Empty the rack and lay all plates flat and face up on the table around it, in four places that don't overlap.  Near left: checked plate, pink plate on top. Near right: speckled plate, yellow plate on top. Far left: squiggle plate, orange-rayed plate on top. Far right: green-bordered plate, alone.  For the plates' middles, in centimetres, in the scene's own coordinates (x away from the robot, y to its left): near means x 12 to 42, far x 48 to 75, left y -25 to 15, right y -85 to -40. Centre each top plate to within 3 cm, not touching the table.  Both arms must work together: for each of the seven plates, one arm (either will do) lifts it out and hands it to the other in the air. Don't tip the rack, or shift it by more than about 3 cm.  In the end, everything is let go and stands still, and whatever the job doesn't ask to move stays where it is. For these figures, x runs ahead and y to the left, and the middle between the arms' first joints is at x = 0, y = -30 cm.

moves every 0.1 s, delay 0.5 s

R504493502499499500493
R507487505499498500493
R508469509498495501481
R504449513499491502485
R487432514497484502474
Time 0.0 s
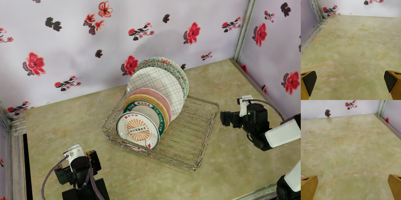C548 R587723437488541590599498514093 L429723379453539579586501551093

R473432508493479500481
R458447499486475498473
R453460492482474496482
R450470486480474494479
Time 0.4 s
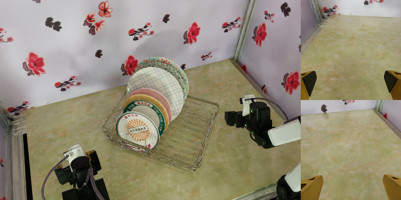C548 R591721438488545589599499514076 L429723379453539579586501551093

R445475483480473494488
R444482482479473493494
R445485480479473493500
R449486480481475494500
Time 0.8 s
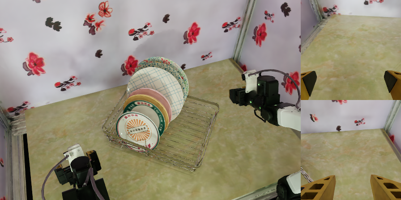C548 R584697445473545585596501529041 L429723379453539579586501551093

R454487478483477495500
R462491478485480495500
R463493479486481495500
R465495481487483496500
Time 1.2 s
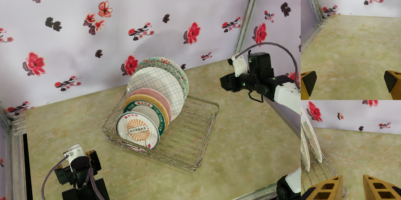C548 R568684446456557569586503551025 L429723379453539579586501551093

R467496482489484497500
R478499483491488498500
R481501485493490498500
R483502488494491499500
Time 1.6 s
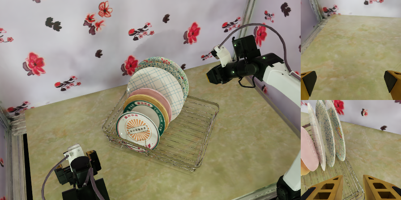C548 R553678444447567551574507567025 L429723379453539579586501551093

R481501491495492500500
R482502492496493500500
R484500492496493500500
R487498493497494501500
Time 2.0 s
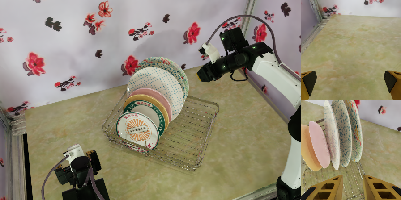C548 R544677442444573539566511574025 L429723379453539579586501551093

R488499494498495501500
R489502495498496501500
R488504496499496501500
R489503496499496501500
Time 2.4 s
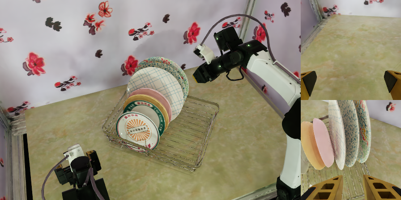C548 R540678441443575534563513577025 L429723379453539579586501551093

R490501497499497501500
R491501497499497501500
R492500498499497501500
R493499498500497501500
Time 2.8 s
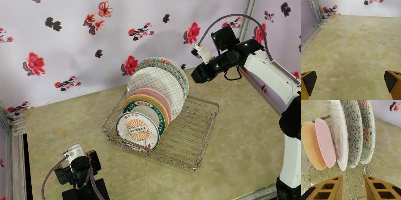C548 R539679441443575532561514578025 L429723379453539579586501551093

R493498497500497502500
R493497497500497502500
R495497498
R497497500
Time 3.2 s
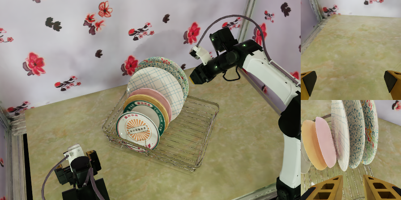C548 R538680441443576531561514578025 L429723379453539579586501551093

R499498500
hold
hold
hold
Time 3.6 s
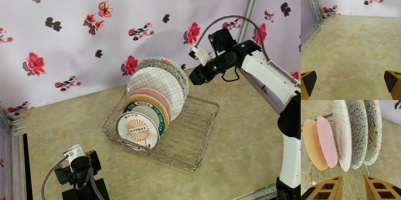C548 R537680440442576530560515579025 L429723379453539579586501551093

R495504503 L504498499500501502495
R490508506 L507495498499501505495
R484514509 L510493497499501507492
R481516512 L513488497499502510494
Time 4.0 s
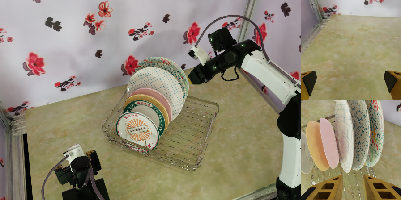C548 R536680440441575529558515580025 L429723379453539579586501551093

R480515514501502501500 L513483497500502511493
R481512515501503501500 L511480496501501512500
R484510514502504501500 L510481496501501512495
R487509514502504501500 L510483495500500512500
R490508512502505501500 L510483495500500512494
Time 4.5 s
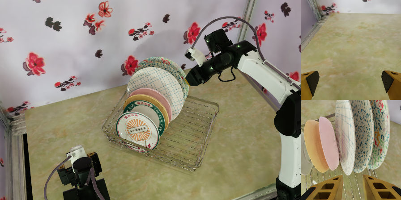C548 R533683441441576527557516580025 L432724379454541579587504549085

R491508512502505501500 L510482495501500513500
R491507510502505500500 L510483494500500513495
R490508508502504500500 L510483494500500512500
R491509507502504500500 L510480495502500512495
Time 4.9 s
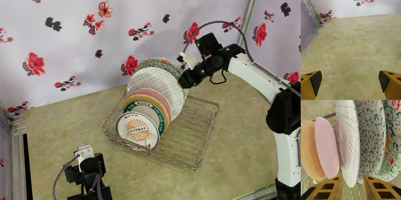C548 R527689443440576525556517581025 L436721378453537580588513545078

R491508507502504500500 L510481494501500512500
R493506505501504500500 L510485493500500512495
R495506504501504500500 L510484493501500512500
R496505503500503500493 L509484493501500512495
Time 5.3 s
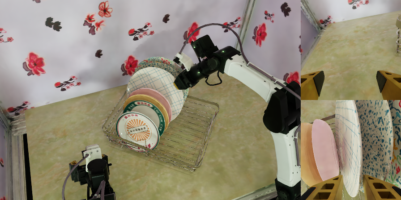C548 R523692444440576526556517581025 L441718377452533581588523542071

R497505502500503500493 L509483493501500512500
R497505501500503500491 L509480494502500512495
R497505501500503500494 L510480494502500512500
R497505500500502499492 L510482493502500511495
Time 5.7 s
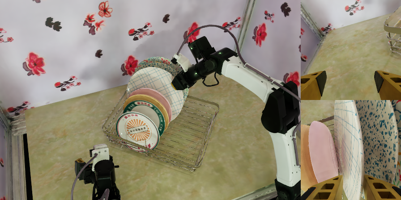C548 R522692445440575527557516581025 L445715376452529583587531539065

R499505499499501499495 L510483492501499511500
R500505499499501499491 L510483492501499511495
R501505499499501499494 L510483492501499511500
R500504497 L509486491500499511495
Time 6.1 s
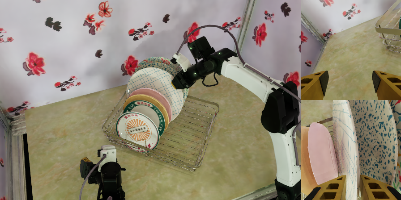C548 R521692446440575528558516580015 L450713375452526584584541536059

R499503495497499501500 L508487491500499511500
R499498494499499500500 L508487491500500511495
R500493493501499499498 L509487491500500511500
R500488491503499499498 L510485491500500511495
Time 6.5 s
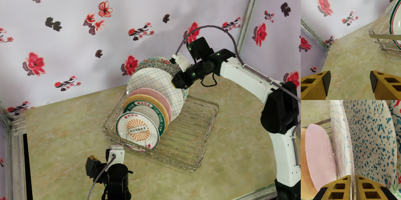C548 R521692447442575531560513579004 L454709374453521586581548533053

R500484490505499499498 L510485491501500511500
R501479489508500500498 L509485490500499511500
R503474490509500501498 L509487490500499511500
R505468493510501504498 L509485490501499510500
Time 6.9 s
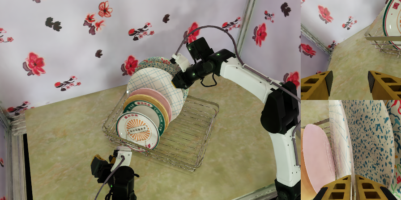C548 R521693447442575532560513579004 L459706372453517587577557530047

R508461496509502507498 L508486490500499510500
R512453500510503510498 L508485490500499510500
R514443504511504513498 L509485490500499510500
R516432508513504517498 L509487490499499511500
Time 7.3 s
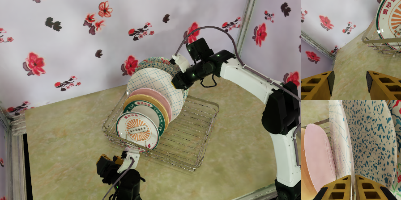C548 R521692445443574535560510579004 L464703371455513588571565527044

R517421510515505521498 L509488490499500511500
R513423510515504520498 L504490492500499508500
R508427509515502518498 L499492494501498504500
R508422511516502519498 L501492493500498505500
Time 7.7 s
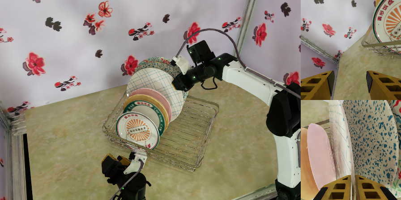C548 R522692444442573537561509579004 L468700369456509590566571525044

R512416512516502520498 L506489492501499506500
R512420510515502519498 L506490493501500505500
R510424507516501516498 L501492495501498503500
R506429504516500514498 L497492496502497501500
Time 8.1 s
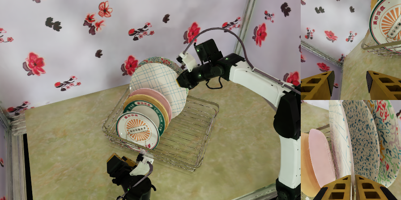C548 R525687445439568541564512576004 L471698368458507590559578522044

R511422506516501514498 L501491495502499502500
R511424506516501514498 L502491495
R510424505516501513498 L501491496
R509426504516500513498 L498492496
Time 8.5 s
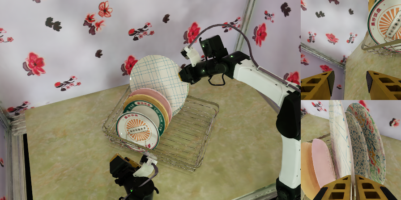C548 R527682448436563544566515574004 L474697366459506591555581520044

R507426503516500512498 L498493497
R508427503516500512498 L498494497
R508428503516500512498 L498494497
R513422505516501513498 L502493496502499501500
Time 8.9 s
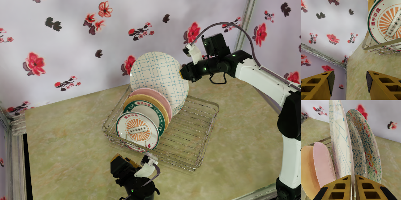C548 R528680449435562544566517573004 L474696366459505591553582519044

R516423507514501513498 L505493495501500503500
R511445506510501509498 L505495497
R513460503505500507498 L504493497500500503500
R514470499501499505498 L505492497500500504500
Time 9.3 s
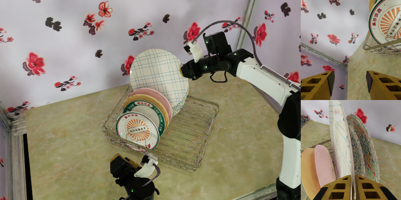C548 R528676450433559546566517574004 L474695366458504591553582520044

R518467498499499505498 L508491496500501504500
R515475498498500504498 L506493498500501504500
R514482486492496504498 L507491497500501504500
R513493475485492503498 L508489496500501505500
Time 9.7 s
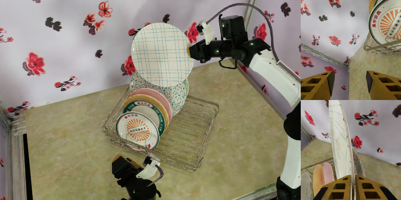C548 R532654452428543554565514575004 L475694365459503591551584520044

R511498472483491501498 L508489497500501505500
R505506467481489501498 L509488497500501506500
R498518463477486500498 L510486496500501507500
R489534460471484499498 L514483495500502507500
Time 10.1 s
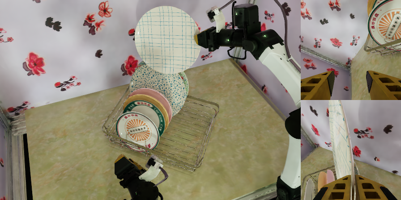C548 R538641453425535556563516576004 L477693363460502592547586518044

R484537458469484498498 L513480495501502507500
R477540460469485498498 L512478496501501506500
R471544463469486497498 L512477496501501506500
R471543471473488496498 L509479498502501503500
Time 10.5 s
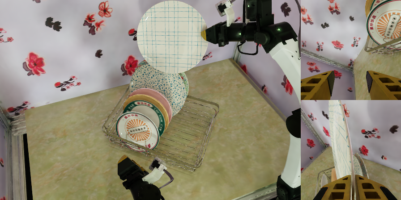C548 R541634445419536546556526579004 L480692362462501593541590516044

R468547475473489495498 L508481498502501503500
R467550478472491493498 L508482498501501503500
R466551478473491493498 L510481498502501503500
R465552474473491493498 L510480498502501502500
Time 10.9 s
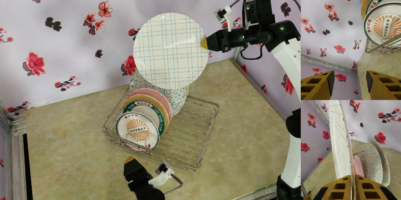C548 R539637434413542528546542579004 L484690359466500594533594512044

R465551472473492493498 L510481499501501503500
R464554472473493492498 L510481499501501502500
R472547480478494493498 L508483500
R472547482479494493498 L508484500501501502500
